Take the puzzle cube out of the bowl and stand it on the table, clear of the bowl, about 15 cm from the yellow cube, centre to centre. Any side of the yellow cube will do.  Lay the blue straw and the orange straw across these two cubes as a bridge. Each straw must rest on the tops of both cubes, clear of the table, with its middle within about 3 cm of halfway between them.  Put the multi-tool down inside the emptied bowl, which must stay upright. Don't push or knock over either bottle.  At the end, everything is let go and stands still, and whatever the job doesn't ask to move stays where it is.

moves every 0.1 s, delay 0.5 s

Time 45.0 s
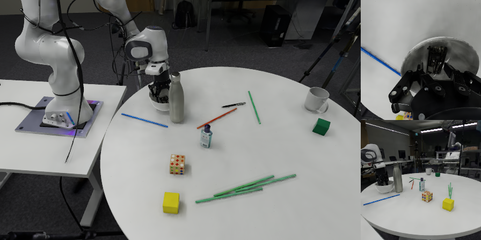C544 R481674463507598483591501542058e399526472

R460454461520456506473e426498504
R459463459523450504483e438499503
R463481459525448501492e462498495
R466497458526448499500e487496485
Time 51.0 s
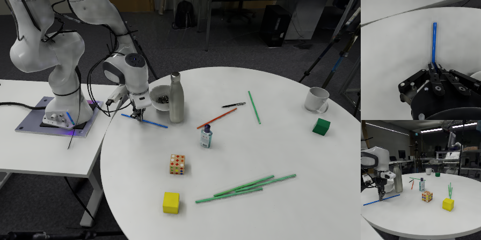C544 R452685440490599514538491592006e403522439

R500501505
R500501505
R500501505
R500501505
R500501505
R500501505
R500501505
R495489502
R490477498
R490457487501501501494
R491439474499502501494
R506434456497510500494
R520435444495517500494e460499559
R531446436496524500494e487501528
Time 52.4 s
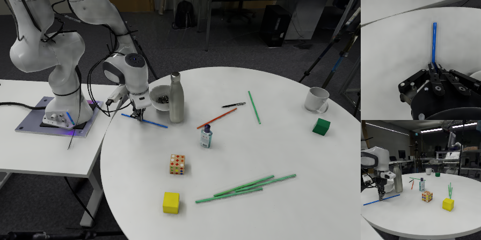C544 R452685441490598515539490592006e401522441

R538457434498530502494
R542468435500533503494
R546475438501535504494
R550481441503537503494
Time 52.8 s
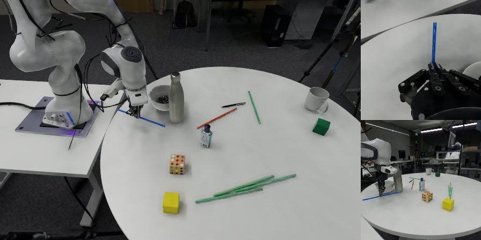C544 R452671430491598515547491588006e391519452

R553484442504538503494
R555487442505538503494
R556488441505538503494
R556489440505536503494
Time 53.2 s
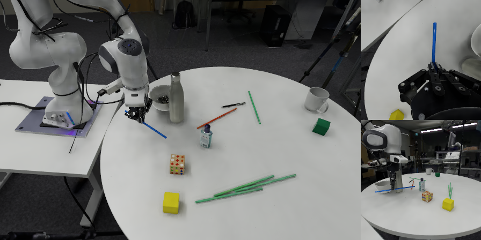C544 R461661410495599511570496571006e390519454

R555490439506535503494e511529417
R554492440506531503494e513534422
R554494442505529503494
R547497454505521502494
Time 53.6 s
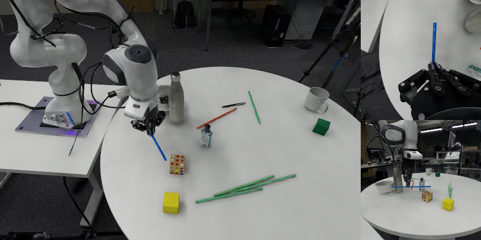C544 R475656387499599510594498534006e395522432

R540500465504514502494
R528497483503507502494
R520491496502502503494
R514485504501500503494
